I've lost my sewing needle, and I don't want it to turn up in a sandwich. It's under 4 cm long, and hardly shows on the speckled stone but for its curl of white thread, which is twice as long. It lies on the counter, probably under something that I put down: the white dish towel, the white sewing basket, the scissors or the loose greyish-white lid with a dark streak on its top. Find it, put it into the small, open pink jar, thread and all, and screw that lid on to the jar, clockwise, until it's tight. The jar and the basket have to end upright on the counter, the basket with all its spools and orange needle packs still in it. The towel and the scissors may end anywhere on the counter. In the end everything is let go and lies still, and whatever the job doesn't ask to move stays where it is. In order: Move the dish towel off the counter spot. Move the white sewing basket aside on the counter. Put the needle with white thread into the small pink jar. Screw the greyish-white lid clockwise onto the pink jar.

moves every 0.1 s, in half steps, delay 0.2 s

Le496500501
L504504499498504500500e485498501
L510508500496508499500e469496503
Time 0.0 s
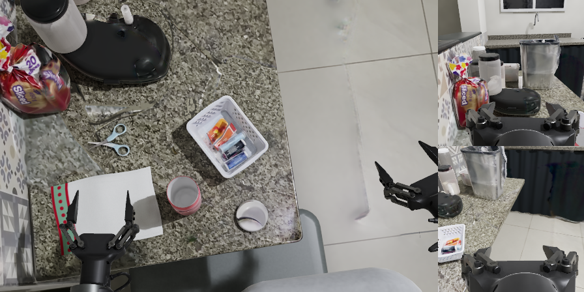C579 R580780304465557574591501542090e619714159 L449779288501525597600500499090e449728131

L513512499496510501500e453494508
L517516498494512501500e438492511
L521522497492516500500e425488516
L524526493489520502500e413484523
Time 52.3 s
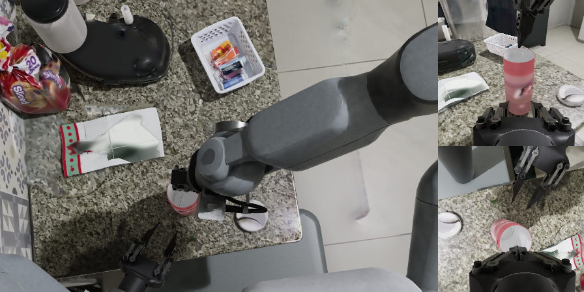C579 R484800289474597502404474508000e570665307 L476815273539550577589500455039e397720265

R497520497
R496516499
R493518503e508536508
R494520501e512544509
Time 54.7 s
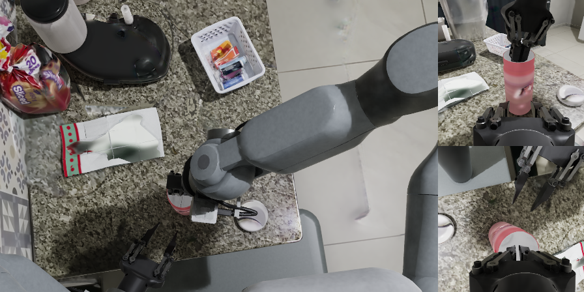C579 R481811289475597501404475508009e572684311 L476815273539550577589500455039e397720265

hold
hold
hold
hold
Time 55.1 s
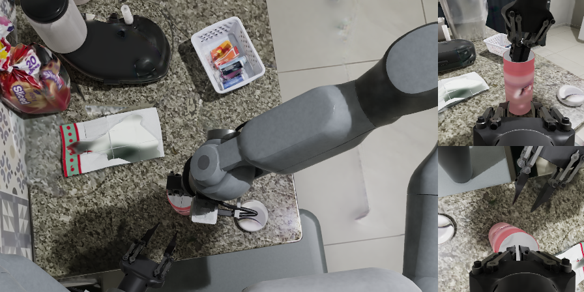C579 R481811288475597501404475508009e572684311 L476815273539550577589500455039e397720265

hold
hold
hold
hold
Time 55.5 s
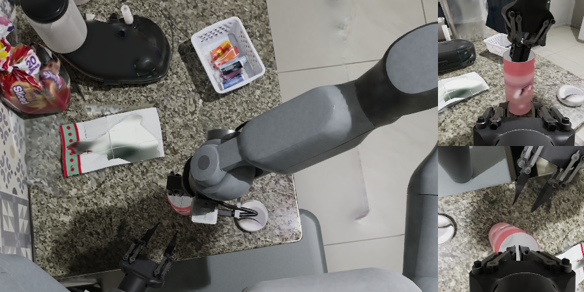C579 R481811288475597501404475508009e572684311 L476815273539550577589500455039e397720265

hold
hold
hold
hold
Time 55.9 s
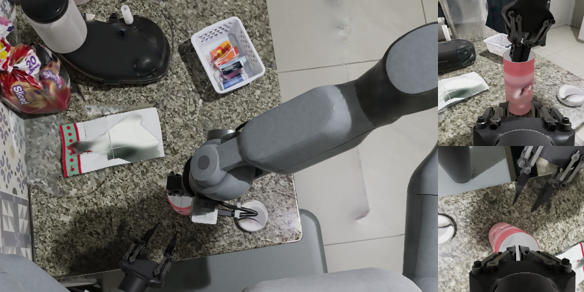C579 R481811288475597501404475508009e572683311 L476815273539550577589500455039e397720265

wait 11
R506472499
R513444499
R518420502
R522412503500500502500
R543440508491498496500
R563470512484498490500
